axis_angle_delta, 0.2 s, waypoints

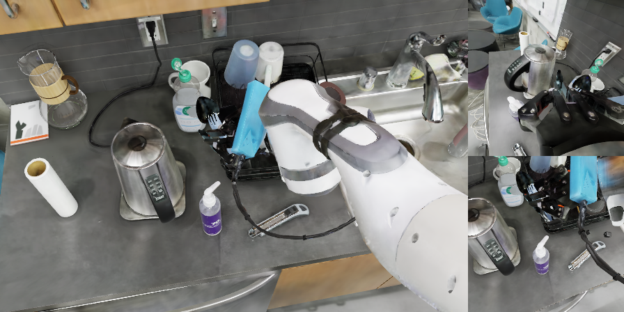R 548 201 249, 47 70 -53, 87 -45 18, 17. Camera 79 264 977, 49 -11 -86, -23 -97 0

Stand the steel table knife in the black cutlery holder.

position: 0.4 -0.3 -0.3; rotation: -0.90 0.20 -0.39 0.9; gripper: 3.1
